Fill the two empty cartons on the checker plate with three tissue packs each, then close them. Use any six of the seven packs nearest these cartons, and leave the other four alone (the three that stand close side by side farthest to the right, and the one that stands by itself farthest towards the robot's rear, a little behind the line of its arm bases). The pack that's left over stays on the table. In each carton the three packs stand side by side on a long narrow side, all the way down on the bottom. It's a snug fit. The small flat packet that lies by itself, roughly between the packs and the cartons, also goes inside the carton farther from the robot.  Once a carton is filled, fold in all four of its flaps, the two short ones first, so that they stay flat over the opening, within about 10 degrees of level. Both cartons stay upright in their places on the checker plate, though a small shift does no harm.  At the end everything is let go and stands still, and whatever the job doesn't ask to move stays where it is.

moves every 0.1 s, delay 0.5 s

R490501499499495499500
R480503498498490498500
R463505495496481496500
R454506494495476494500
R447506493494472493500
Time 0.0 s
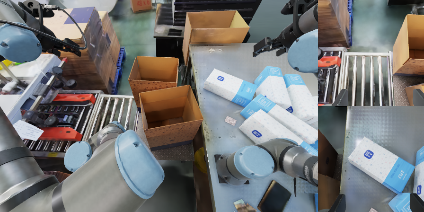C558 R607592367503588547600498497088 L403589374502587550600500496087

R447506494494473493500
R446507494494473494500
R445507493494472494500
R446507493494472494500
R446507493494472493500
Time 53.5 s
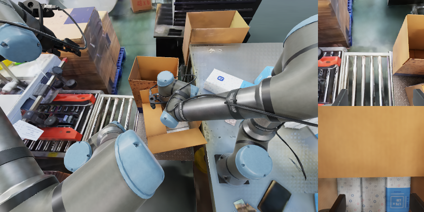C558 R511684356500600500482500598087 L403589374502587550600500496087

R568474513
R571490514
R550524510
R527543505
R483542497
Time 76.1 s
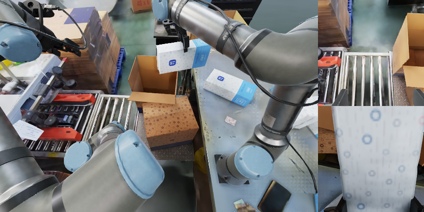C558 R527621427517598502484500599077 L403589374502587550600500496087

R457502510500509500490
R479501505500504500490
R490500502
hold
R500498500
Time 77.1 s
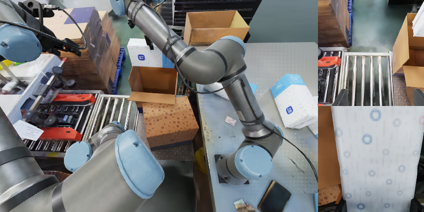C558 R489623437518598498512500599077 L403589374502587550600500496087

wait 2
R500514501
R501527501
R501549502
R501560503
R502571504
R502572504
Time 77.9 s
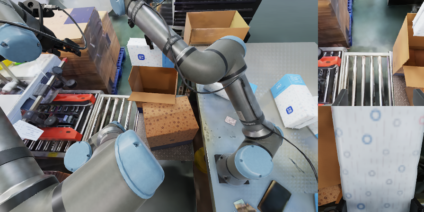C558 R489623437517598498512500599077 L403589374502587550600500496087

R502572505502500500490
R502573506503500500490
R502576506506500499490
R501575506508500498490
R501575506509500498490
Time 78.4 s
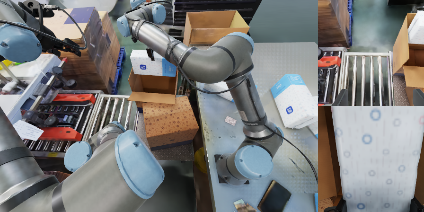C558 R489650438517598498512500599077 L403589374502587550600500496087

R502575506509500498490
R502576506508500499490
R502576506508500499490
R501575508506500499490
R502575508504500499490
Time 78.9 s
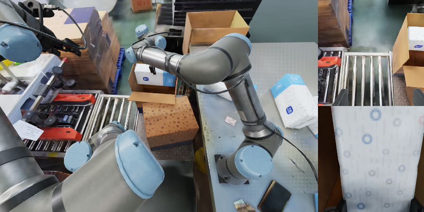C558 R489682441518598509512489599077 L403589374502587550600500496087

R502572509
R502568509
R502552508
R502540506
R502527504
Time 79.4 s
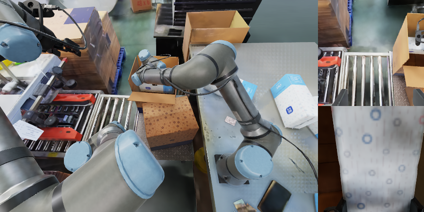C558 R490715445519596520512478597077 L403589374502587550600500496087

R502524504
R502515502
R501508502
R501502501
R501502501
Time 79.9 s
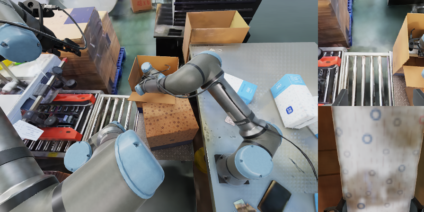C558 R490736448519596520512477597077 L403589374502587550600500496087

R502502500
R502502500
R501502500
hold
hold
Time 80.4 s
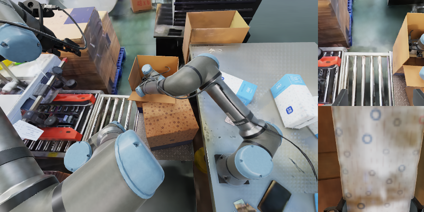C558 R490740448519596520512477597077 L403589374502587550600500496087

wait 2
R500500500500500500514
R500500500500500500510
R500500500500500500510
R500500500500500500505
R500487496
R499474493
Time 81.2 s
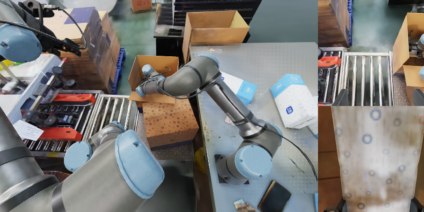C558 R491741448520596520512478597077 L403589374502587550600500496087

R499455488497500500500
R497447486494500501500
R497435482487500502500
R498429480483500502500
R499422483485500503500
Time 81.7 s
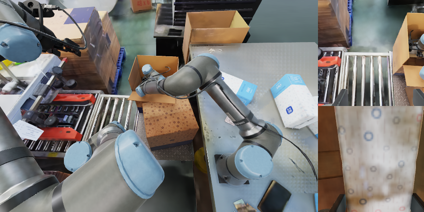C558 R491737448520596520512478597087 L403589374502587550600500496087

R501421485490500503500
R503421489496500504500
R504420492499500504500
R505420493501500504500
R506422492500500503500
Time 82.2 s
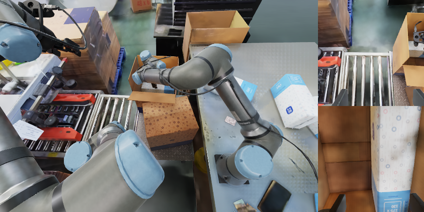C558 R490712441518598504512494599087 L403589374502587550600500496087

R505422493500500503500
R505424493500500503500
R504439494501500503500
R502453495
R501476498
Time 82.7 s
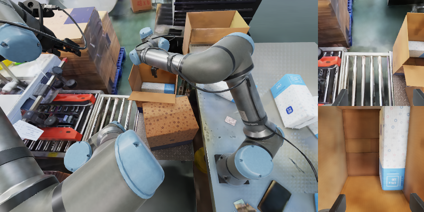C558 R492673436512599498512500599087 L403589374502587550600500496087

R500488499
hold
hold
hold
hold
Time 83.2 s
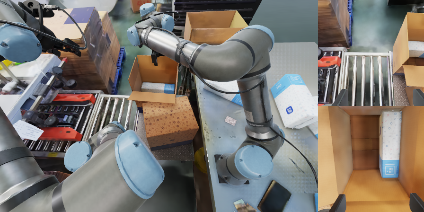C558 R493650434509600499512500599087 L403589374502587550600500496087

hold
R514500496500497500500
R527499492500495500500
R550497485500490500500
R562496481501487500500
R572496478501485499500
R572496478501485499500
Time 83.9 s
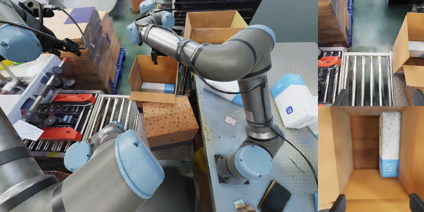C558 R494648433509600499511500599087 L403589374502587550600500496087

R573496478500485499500
R573496478501484499500
R573496478501485499500
R573495478501485499500
R574496478500485499500
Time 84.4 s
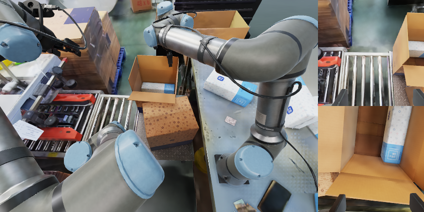C558 R521647425510600502492499600087 L403589374502587550600500496087

R573496478501484499500
R573496478501485499500
R573496478501485499500
R573496478500485499500
R573496478500484499500
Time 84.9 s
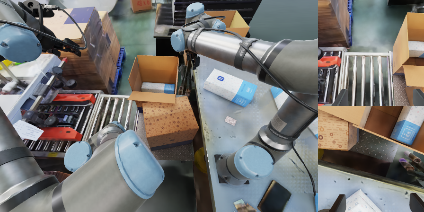C558 R551645415510599504470499596087 L403589374502587550600500496087

R573496478501485499500
R572496477501485500500
R572496477501485500500
R572496477500485499500
R573497478501485499500
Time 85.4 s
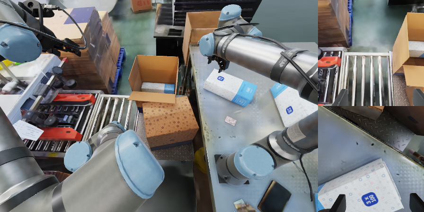C558 R587643404510599508446499584087 L403589374502587550600500496087

R572497477500485499500
R572496477501484499500
R572496477500485499500
R573496478501485499500
R573496478500485500500
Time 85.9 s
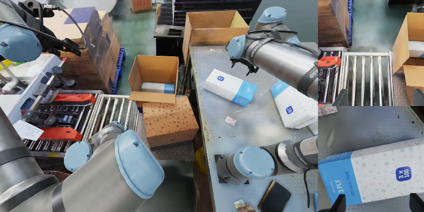C558 R617641394508599511429498570087 L403589374502587550600500496087

R573496478501484499500
R573496478501485499500
R573497478501485499500
R573496478500485499500
R571496479500485499500
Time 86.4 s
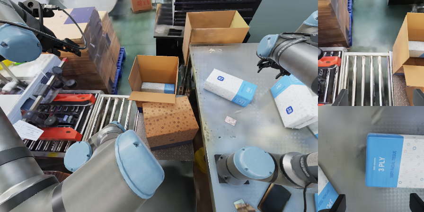C558 R650639384507599514414499551087 L403589374502587550600500496087

R569497479500486499500
R555498484500489500500
R541499487500491500500
R519499494500496500500
R508500497
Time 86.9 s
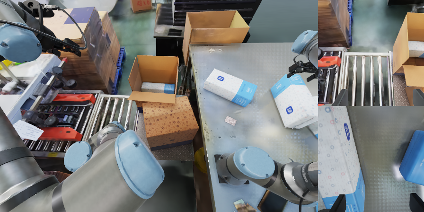C558 R686637372504599516404500527087 L403589374502587550600500496087

hold
hold
hold
R501516500
R502531500
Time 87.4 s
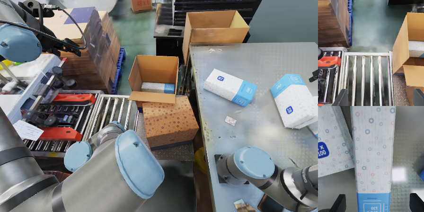C558 R702636367503598517401500515087 L403589374502587550600500496087

R502549500
R503555500
R502551499
R501541499
R500522499
R500510500
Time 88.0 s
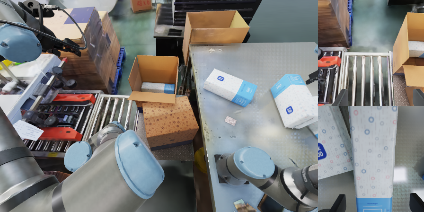C558 R703645367503598517401500515087 L403589374502587550600500496087

hold
hold
hold
hold
R500504500
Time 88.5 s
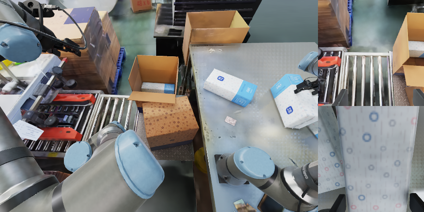C558 R703660367503599517401500515087 L403589374502587550600500496087

R500509500
R500512499
R499512499
R500507499500500500460
R500504500500500500460
R500501500500500500460
R499501500500500501463
R499501500500500501463
R499501500500500501463
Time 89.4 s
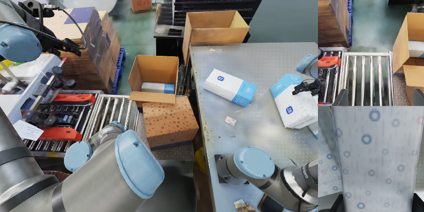C558 R703665367503599517401500515086 L403589374502587550600500496087

hold
hold
hold
hold
hold
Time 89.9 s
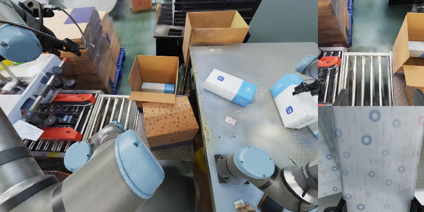C558 R704664367503598517401500516077 L403589374502587550600500496087

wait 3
R499486499
R499470499
R500444500
R501429501
R501420501
R500420501
R488424504501502499490
R475429508501505499490
R451453515500510499490
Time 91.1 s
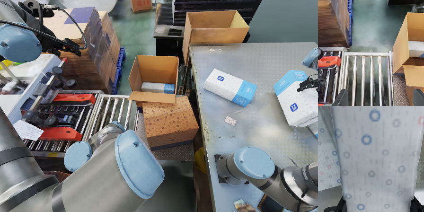C558 R703649367502599517401499516077 L403589374502587550600500496087

R438475520500513500490
R425495522500515500490
R426499522500515500490
R425501522500515499490
R426501522500515500490
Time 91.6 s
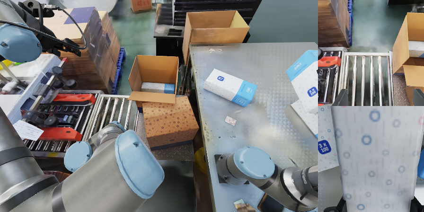C558 R696617369503598517402500521077 L403589374502587550600500496087

R425501521501515500490
R425501522501515500490
R425501522500515499490
R426502522500515500490
R426502521500515500490
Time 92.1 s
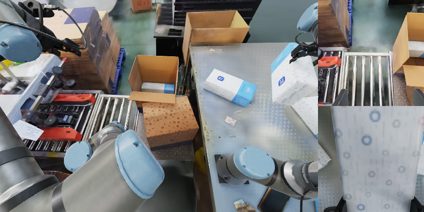C558 R665617379507599515409500542077 L403589374502587550600500496087

R426502521500515500490
R425501521500515500490
R426501523500515500490
R426501523501515500490
R426501523500516500490
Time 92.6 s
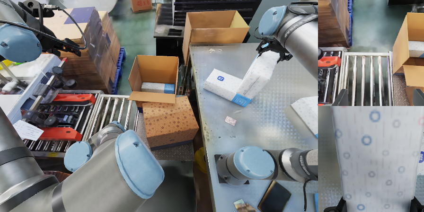C558 R628618390511599513423500564077 L403589374502587550600500496087

R425501522501516500490
R425501523500515500490
R425502522500515500490
R426501523500515500490
R425501522500515500490
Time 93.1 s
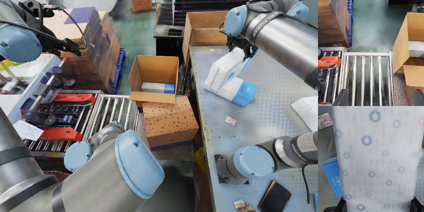C558 R594619400514599510441500581077 L403589374502587550600500496087

R425501523500515500490
R425502522500515500490
R425502522500515500490
R425502522500515500490
R425502522500515500490
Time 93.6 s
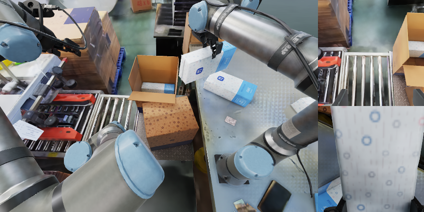C558 R563620410516599507460500592077 L403589374502587550600500496087

R425502522500516500490
R425502522500515500490
R426501522501515500490
R428502521500514500490
R443502516500512500490
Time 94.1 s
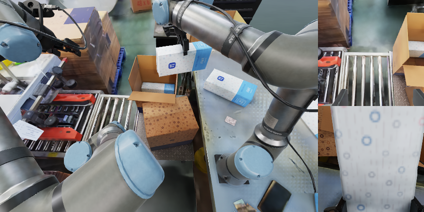C558 R526621421517599502485500599077 L403589374502587550600500496087

R457501512500509500490
R480501505500504500490
R490499502
R500500499
hold
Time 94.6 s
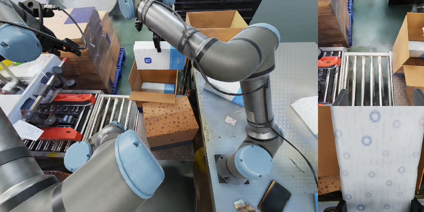C558 R493622431517598498508500600077 L403589374502587550600500496087

hold
hold
hold
hold
R500512499
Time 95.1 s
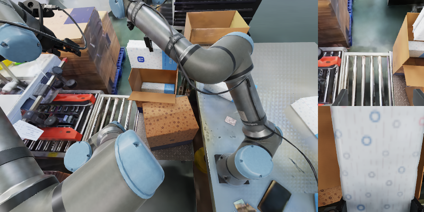C558 R488623432517598497512500599077 L403589374502587550600500496087

R500526499
R500549497
R499560497
R499571495
R499571496
R499572495498500500490
R499572495496500500490
R499575493493500500490
R500575493492500501490
